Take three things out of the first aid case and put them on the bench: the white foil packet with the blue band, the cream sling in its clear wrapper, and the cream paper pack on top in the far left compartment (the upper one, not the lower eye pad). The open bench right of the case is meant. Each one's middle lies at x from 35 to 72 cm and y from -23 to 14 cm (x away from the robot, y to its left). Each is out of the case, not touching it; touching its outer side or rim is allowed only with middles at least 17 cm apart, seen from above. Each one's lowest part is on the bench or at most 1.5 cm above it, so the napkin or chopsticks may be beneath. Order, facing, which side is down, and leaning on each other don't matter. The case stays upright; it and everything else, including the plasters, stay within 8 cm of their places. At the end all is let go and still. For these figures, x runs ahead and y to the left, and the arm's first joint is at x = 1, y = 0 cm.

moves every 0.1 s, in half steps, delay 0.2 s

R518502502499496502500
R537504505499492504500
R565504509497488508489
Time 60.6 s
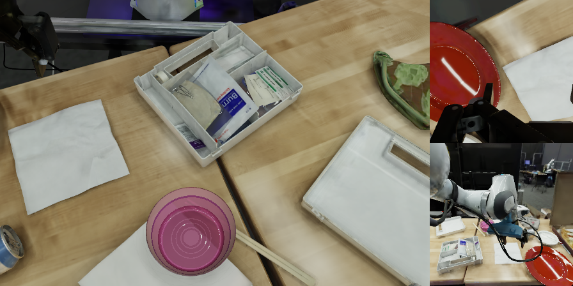C563 R431608332481598495598519493088e475502443

R584504514494484511489
R589500518493484512491
R592498523493484514492
R591496525491484514492
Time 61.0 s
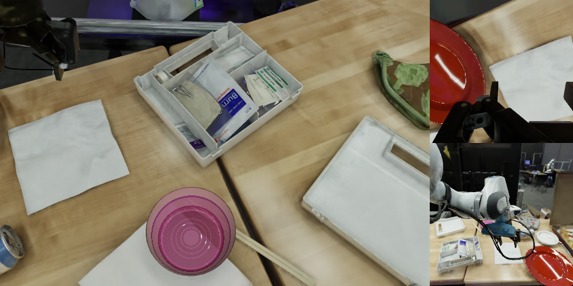C563 R440610332479598495598521500076e476503445

R592498523490482515494
R567496521491488512500
R565498520491488512492
R568498519491486512492
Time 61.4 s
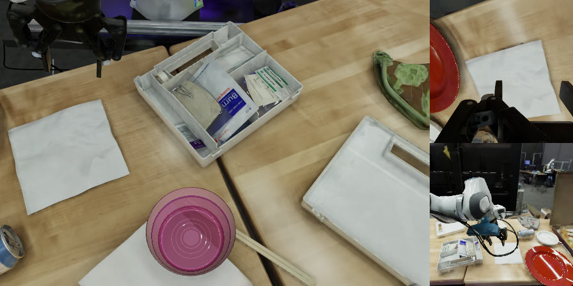C563 R455611334474596491596526508068e478504451

R581500517491484514493
R565498515491488512500
R567498516491486512491
R569498515491486512491
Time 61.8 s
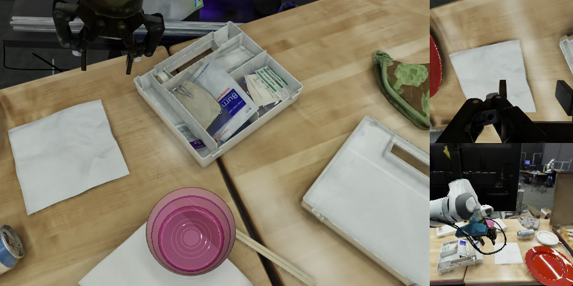C563 R466612337471595487594531515060e479505456

R580498515491484514492
R563498513491488512500
R565498514491488512494
R567498514491486512493
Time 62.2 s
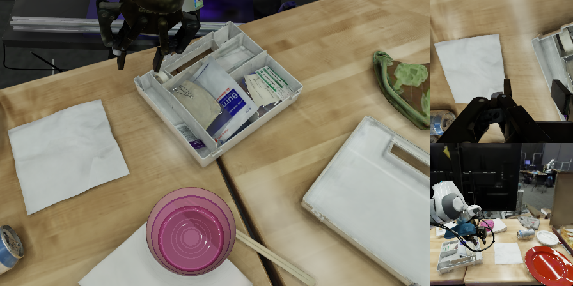C563 R478612338467593483591536522051e480506458

R577500516491484514494
R562498512492488510500
R563500513493488512500
R566500512493486512500
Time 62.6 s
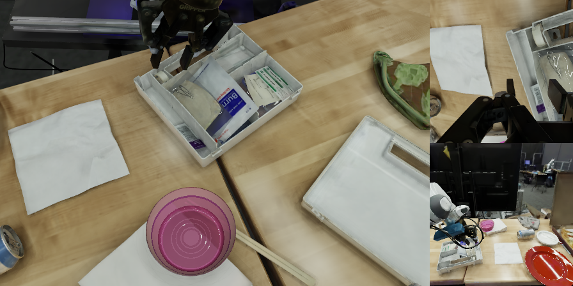C563 R489613340465591478587540528044e480506459

R574502513493486512500
R562502510494488511500
R557500506497490509500
R551498502497492509500
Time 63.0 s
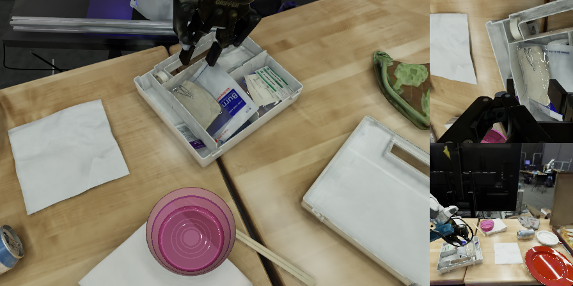C563 R500614343463589473583545533044e481507460

R548498498497494509500
R543498499497496508500
R537498499499496508500
R529496498500498506500
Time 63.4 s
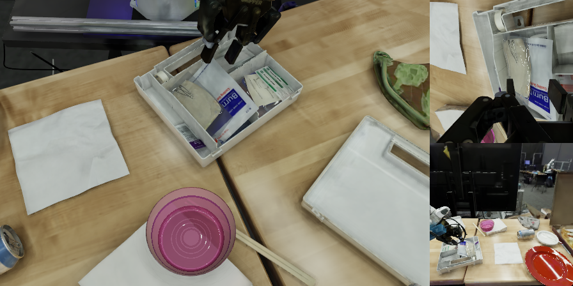C563 R508615344462587469579548537044e482506459

R524496498500498506500
R520494499500498506500
R519494501499500508500
R519494501499500508500e498492478
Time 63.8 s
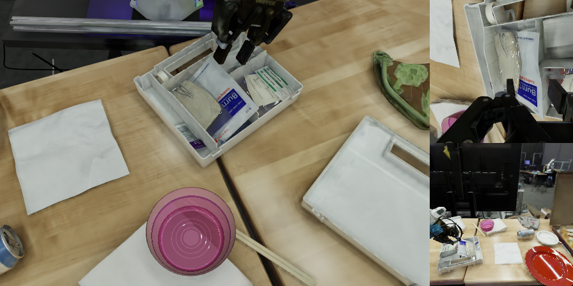C563 R512616344462586468578549539044e483506458

R515494499500500506500e497494480
R511494500
R503492497
R500492496
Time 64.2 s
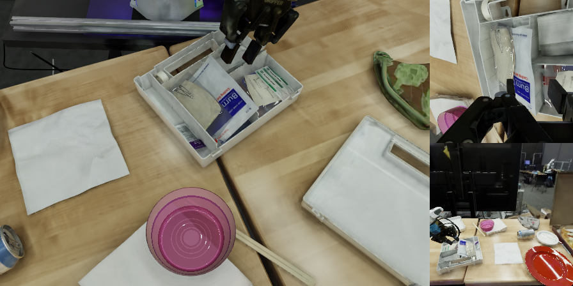C563 R515616345461586466576550541044e483505456

R498490495499504504500
R497490497499504504500
R499492497
R501496498
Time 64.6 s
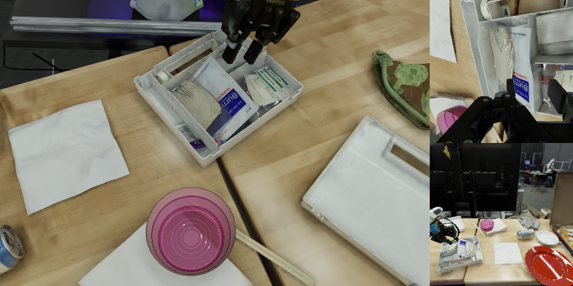C563 R515616345460585466576551540044e483505456

hold
hold
hold
hold
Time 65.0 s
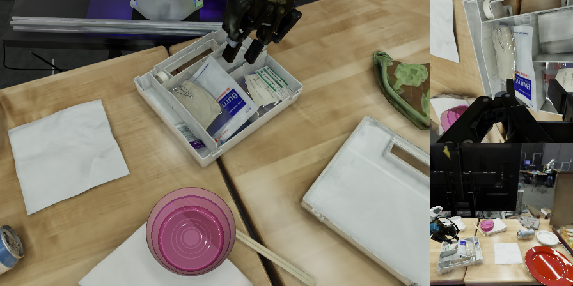C563 R515615344459585467576552539044e482505455

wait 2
R491500495
R485502488
R482516485
R482530485
R482544485
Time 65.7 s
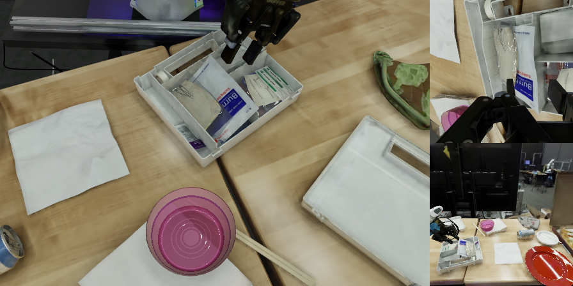C563 R514615344459585467576552539044e482505454

R485554484
R487554484
R492550488
R495536492
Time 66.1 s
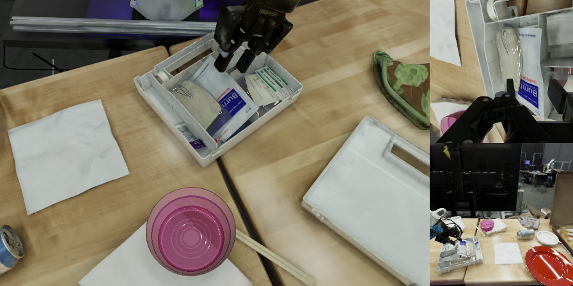C563 R512619342458584467575553539044e483504450

R498522493
R496510492
R493502491
R492498488
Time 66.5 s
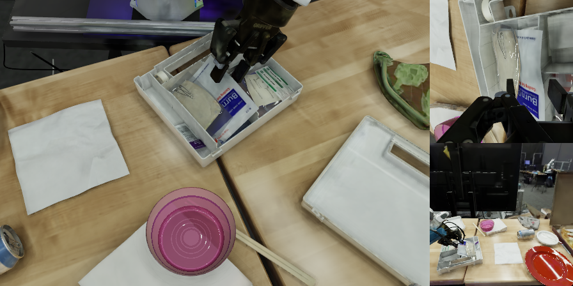C563 R510623341458585468576552539044e485503446

R488494487
R485486484
R480480478
R476476474
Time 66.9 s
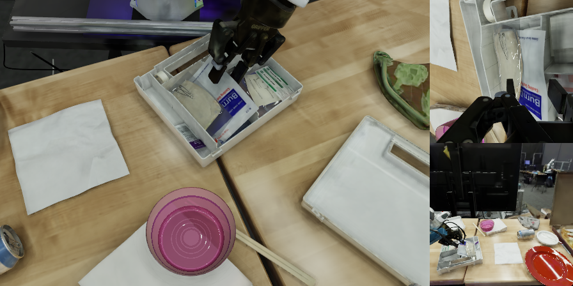C563 R509623341457585469576552539044e485503446

R469476469
R465484468
R463494467
R465506468
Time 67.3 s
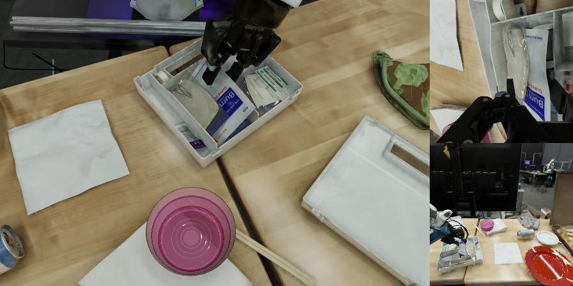C563 R507621339458585469577552538044e484503447

R467516469
R471528474
R474536478
R486536486501496496485
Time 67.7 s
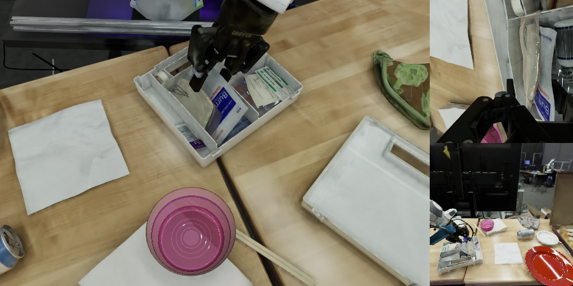C563 R502621334457584467576553537044e485503445

R498532495501498496485
R510526502500498496473
R519520505497498497484
R522514504497496497470
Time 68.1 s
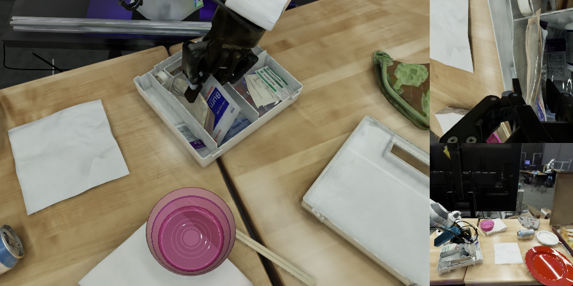C563 R499625332457585469576553539031e485502441

R522510504497496497478
R516504504497498497486
R510498502497498497491
R515486506497498497491
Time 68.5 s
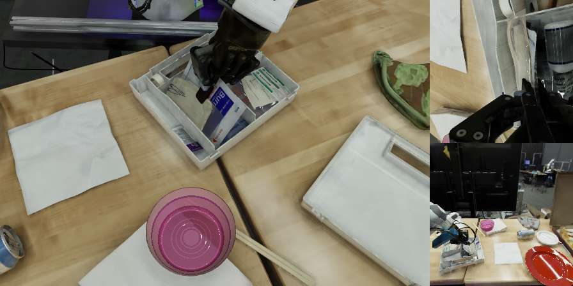C563 R501626333457585468576553539009e486502440

R520474510499498497492
R519448511
R517424513
R510402512
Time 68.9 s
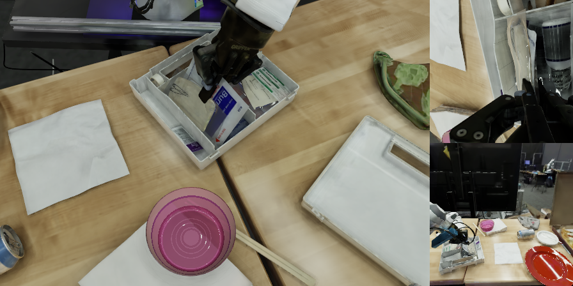C563 R503625333457585468576553538008e485503441

R504386512
R500412511
R498444512e480510554
R498474512
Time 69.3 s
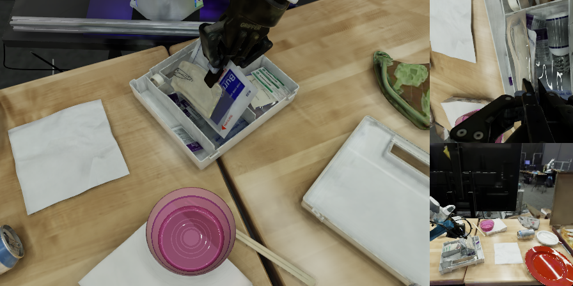C563 R505616333457584468576553537008e484503447

R498492512503496497492
R498498510503496497492
R498498510
R500498511
